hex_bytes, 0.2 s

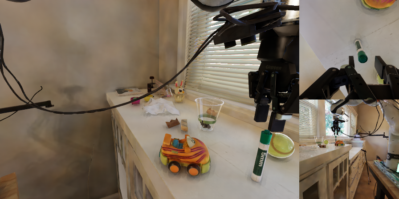R 228 121 261, 0 100 -1, 8 1 100, 40. Camera 263, 0 28 96, 100 1 0

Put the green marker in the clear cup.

7FD8008588008008008B2
